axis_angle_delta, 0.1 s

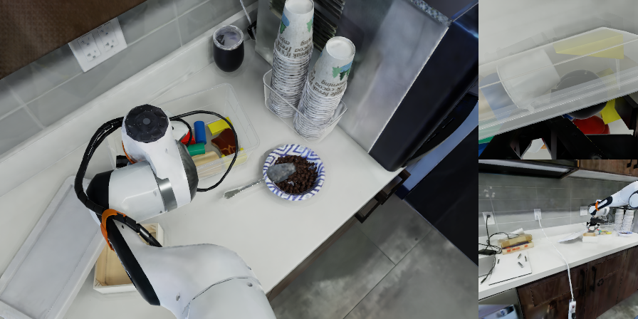R 845 -189 46, 29 0 -96, 55 82 17, 63. Camera 401 -75 896, 34 -31 -89, -66 -75 1

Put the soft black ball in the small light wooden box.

position: 0.5 -0.1 -1.4; rotation: 0.17 0.17 -0.97 0.5; gripper: 2.3
